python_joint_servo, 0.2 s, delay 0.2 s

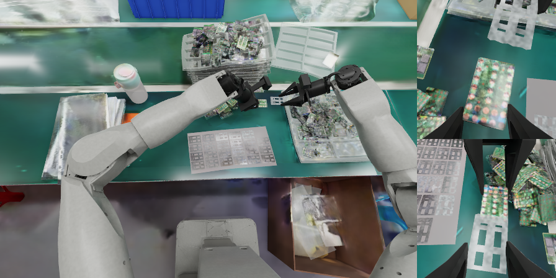R joints -69 -55 64 75 -39 -7 81, 675 -258 141, 0 81 -59, 99 7 9, 37. L joints 88 23 -93 -78 66 40 31, 684 -149 106, 14 -65 -74, -98 -21 0, 42. Camera 294 72 715, 35 -3 -94, -3 -100 2
right.servo_j([-1.208, -0.966, 1.109, 1.308, -0.676, -0.128, 1.407])
right.gripper.move(0.037)
left.servo_j([1.543, 0.407, -1.617, -1.364, 1.156, 0.702, 0.535])
left.gripper.move(0.042)

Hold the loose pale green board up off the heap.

right.servo_j([-1.207, -0.973, 1.109, 1.319, -0.667, -0.110, 1.396])
right.gripper.move(0.030)
left.servo_j([1.561, 0.423, -1.615, -1.390, 1.149, 0.693, 0.562])
left.gripper.move(0.030)
